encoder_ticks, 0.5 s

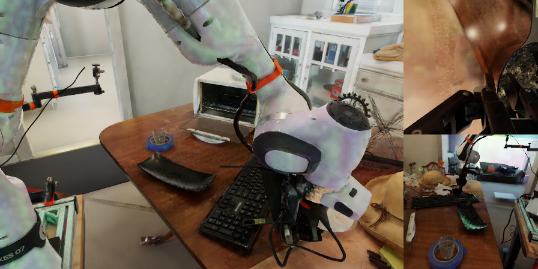R joints -9 30 -6 -115 28 143 -19, 589 -119 40, 6 23 -97, 30 92 23, 19. Camera 226 -481 542, 30 84 -46, 94 -34 -1
1942,2385,1985,739,2366,3672,1830,19

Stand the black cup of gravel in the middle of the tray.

1956,2335,1970,725,2341,3646,1857,0
